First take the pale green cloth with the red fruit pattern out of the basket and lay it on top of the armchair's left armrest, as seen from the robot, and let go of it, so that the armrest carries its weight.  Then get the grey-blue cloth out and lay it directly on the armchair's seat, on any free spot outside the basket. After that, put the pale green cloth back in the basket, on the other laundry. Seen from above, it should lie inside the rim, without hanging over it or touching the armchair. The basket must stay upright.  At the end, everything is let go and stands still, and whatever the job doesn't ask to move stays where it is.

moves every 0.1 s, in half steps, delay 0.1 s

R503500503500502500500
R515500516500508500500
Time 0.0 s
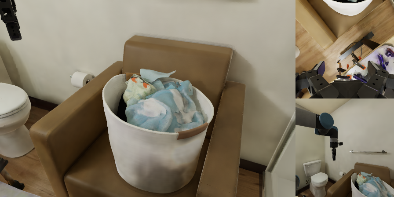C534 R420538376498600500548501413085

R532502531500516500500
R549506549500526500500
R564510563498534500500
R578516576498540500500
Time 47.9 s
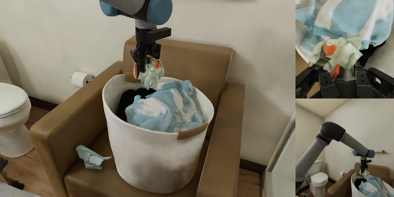C534 R497590436500600500426500433023

R502524502
R502526502
R500534500
R500532500
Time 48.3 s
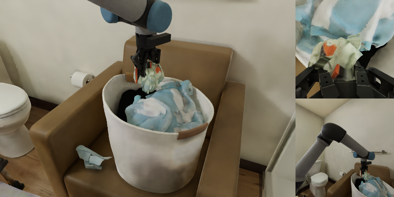C534 R497595436500600500426500433023

R500532500
R502522502
R502524502
R502526502
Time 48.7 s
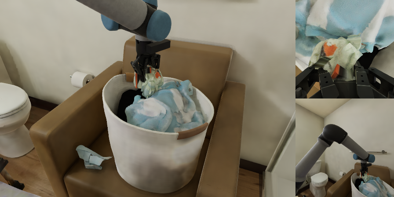C534 R497601436500600500426500433023

R502532500
R500532500
R500532500
R502522500
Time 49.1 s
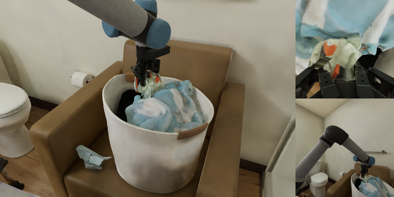C534 R497606436500600500426500433023

R502518502
R502518502
R502518500
R502514500
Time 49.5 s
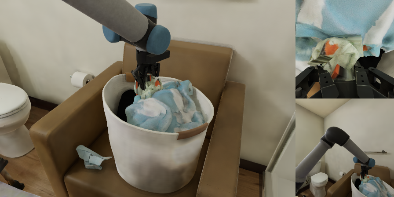C534 R497610436500600500426500433022

R500508500500500500540
R502504500500502500540
R502500500500500500540
R502500500500500500540
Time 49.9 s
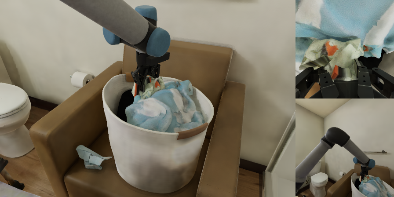C534 R497611436500600500425500433038

R502500500500500500540
R502500500500500500530
R502500500500500500518
R502498500500500500506
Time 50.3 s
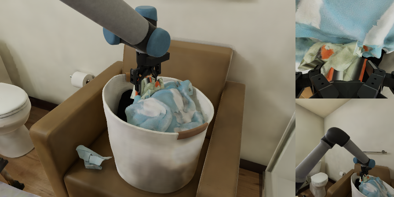C534 R497611436500600500425500433082

hold
hold
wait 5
R500488500
R500476500
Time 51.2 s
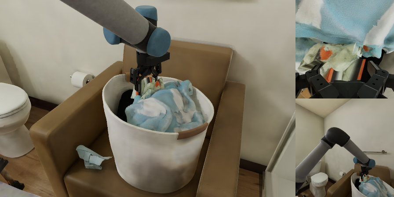C534 R497611436500600500425500433085

R500466500
R500464500
R502462500
R502462500
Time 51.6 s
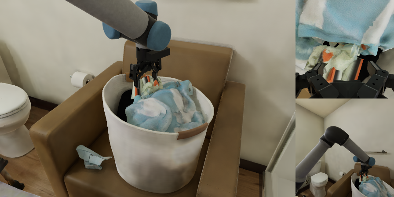C534 R497606436499600500425499433085

R502460500
R500462500
R502462502
R502462502
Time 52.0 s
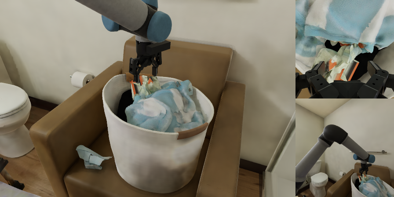C534 R497600436499600500425499433085

R502460502
R500460500
R500460500
R500460500
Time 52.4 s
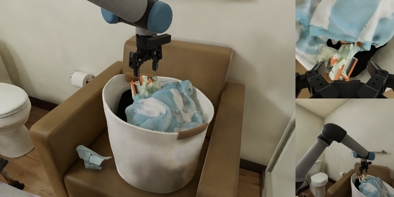C534 R497595436499600500425499433085

R502460502
R502462502
R502474500
R500484500
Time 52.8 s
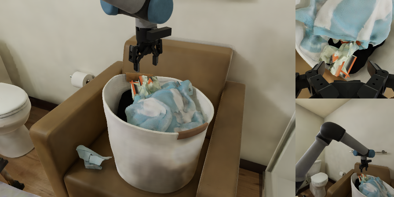C534 R497589436499600500425499434085

R500492500
R500494500
R500494500
R500494500
R500496500
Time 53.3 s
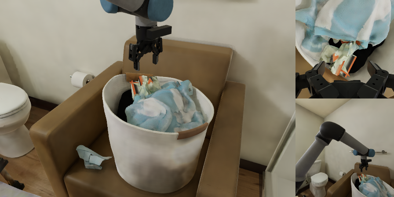C534 R497588436499600500425500434085

hold
hold
hold
hold
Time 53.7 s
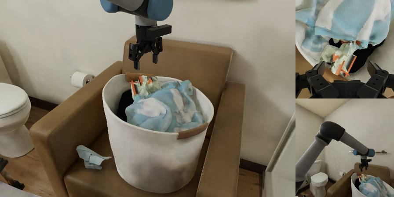C534 R497587436500600500425500434085

hold
hold
hold
hold
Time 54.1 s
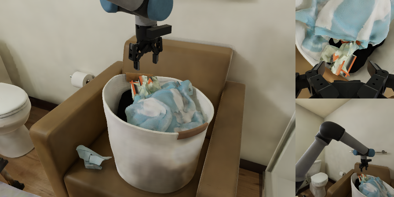C534 R497587436500600500425500434085

hold
hold
hold
hold
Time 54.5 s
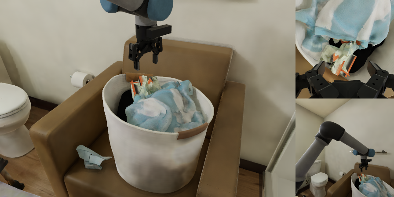C534 R497587436500600500425500434085

done
